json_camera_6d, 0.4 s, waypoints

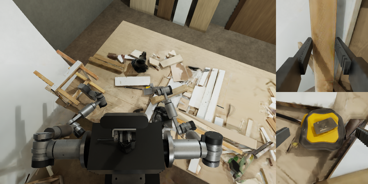R 102 -24 1447, -13 -9 99, 98 -16 11, 92. L -490 -17 1435, -69 -14 72, 50 63 60, 29. Camera 1314, 1 -49 -87
{"right": {"position": [0.102, -0.024, 1.447], "rotation": [-0.150, -0.983, -0.110, 0.980, -0.162, 0.112], "gripper": 0.092}, "left": {"position": [-0.490, -0.017, 1.435], "rotation": [0.533, -0.763, 0.366, 0.496, 0.632, 0.596], "gripper": 0.029}}

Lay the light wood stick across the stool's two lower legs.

{"right": {"position": [0.096, -0.028, 1.479], "rotation": [-0.152, -0.982, -0.109, 0.981, -0.164, 0.106], "gripper": 0.092}, "left": {"position": [-0.501, -0.019, 1.443], "rotation": [0.621, -0.712, 0.328, 0.472, 0.674, 0.568], "gripper": 0.000}}
